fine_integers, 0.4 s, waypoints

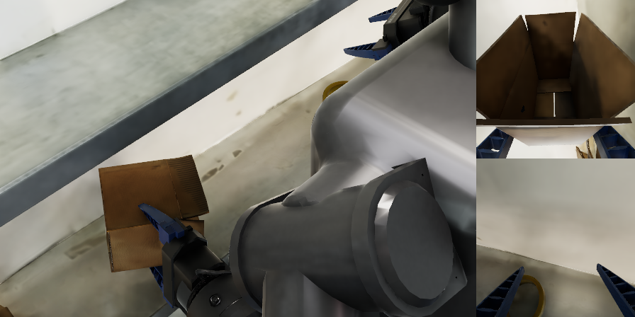R 344 -322 132, 80 20 -57, 25 -97 2, 101. L 279 224 110, 98 -7 -17, -15 19 -97, 82. Camera -123 416 788, 47 -43 -77, -67 -74 0
34393,-32187,13208,-26708,-3581,-14090,10100,27887,22404,11008,-11431,14723,-10538,8237

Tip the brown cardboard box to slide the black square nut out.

34393,-32187,13208,-26708,-3581,-14090,10100,28033,22610,11773,-9299,14821,-8810,7534
